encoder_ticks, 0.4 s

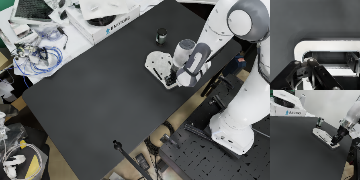R joints -14 19 2 -159 -14 178 18, 363 -50 12, 0 0 -100, 28 96 0, 52. Camera 118 527 1034, 32 -33 -89, -71 -70 0
1890,2262,2076,243,1890,4075,2257,52

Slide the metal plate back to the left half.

1930,2261,2074,242,1887,4076,2284,57
